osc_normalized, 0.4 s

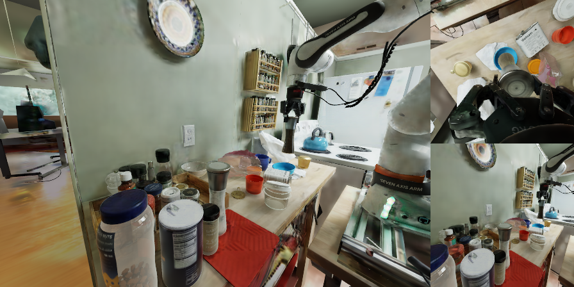R 381 -50 289, -2 5 -100, 38 92 4, 67. Camera 51 766 333, 73 -65 -21, -66 -75 2

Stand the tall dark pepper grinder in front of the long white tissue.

[-0.215, -0.646, -0.087, -0.005, 0.002, -0.314, 0.39]
